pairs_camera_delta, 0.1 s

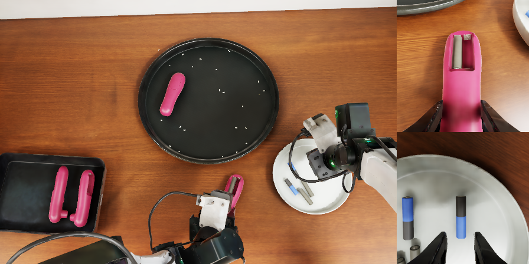R 281 64 911, -9 11 99, 89 -45 13, 23. L 61 181 888, 38 -40 83, 93 17 -34, 31. Camera 925, -3 -37 -93

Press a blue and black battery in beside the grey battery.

R: position x=+3 y=+5 z=+10 rotation rx=-1.7 ry=+0.8 rz=-0.3 grip=+1 | L: position x=+1 y=+2 z=+0 rotation rx=-0.8 ry=-0.4 rz=+1.0 grip=-13
